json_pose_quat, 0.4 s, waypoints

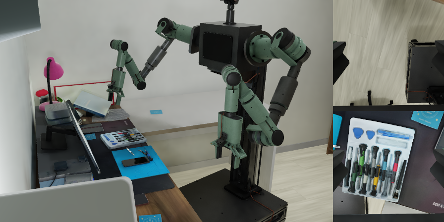R 496 -448 225, 26 2 -97, 3 -100 -1, 75. L 497 448 229, 0 -1 -100, 0 -100 1, 75. Base. Camera 1360 1218 852, -56 -75 -34, -80 60 0
{"right": {"position": [0.496, -0.448, 0.225], "rotation": [0.006, -0.991, -0.013, -0.130], "gripper": 0.075}, "left": {"position": [0.497, 0.448, 0.229], "rotation": [0.005, 1.000, 0.000, -0.002], "gripper": 0.075}, "base": [0.000, 0.000, 0.000]}

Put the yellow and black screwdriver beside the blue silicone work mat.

{"right": {"position": [0.496, -0.448, 0.224]}, "base": [0.003, 0.003, 0.010]}
